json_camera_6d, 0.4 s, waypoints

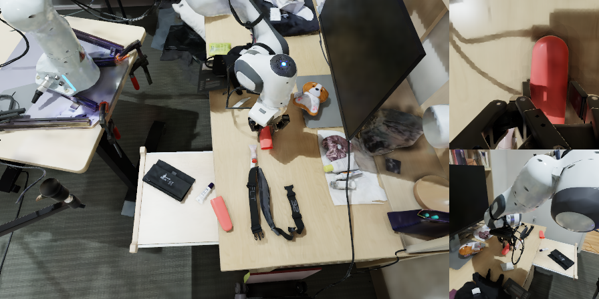R 148 -62 1038, 0 44 90, 100 -6 4, 45. Camera 919, 0 -45 -89
{"arm": {"position": [0.148, -0.062, 1.038], "rotation": [-0.074, -0.893, 0.443, 0.997, -0.065, 0.036], "gripper": 0.045}}

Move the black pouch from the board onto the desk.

{"arm": {"position": [0.098, -0.066, 0.984], "rotation": [-0.204, -0.876, 0.437, 0.979, -0.182, 0.093], "gripper": 0.088}}
